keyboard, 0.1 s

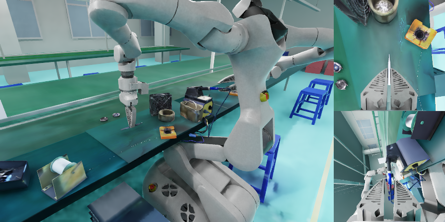R 301 274 960, -94 17 -30, 23 96 -16, 35. L -171 421 785, 0 100 0, 58 0 -81, 8. Camera 462, 0 40 91, 100 -1 0

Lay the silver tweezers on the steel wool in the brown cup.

L> r3 x7
